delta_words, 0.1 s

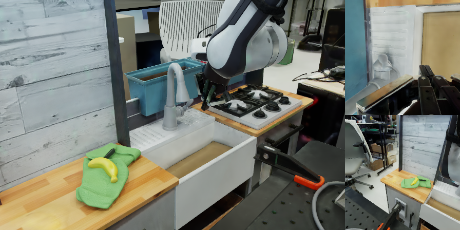R 98 369 832, -18 92 35, 65 38 -66, 0. Camera 459, 0 43 90, 100 0 0

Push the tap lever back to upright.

R left 31 down 5 away 33 tipaway 3 tipleft 4
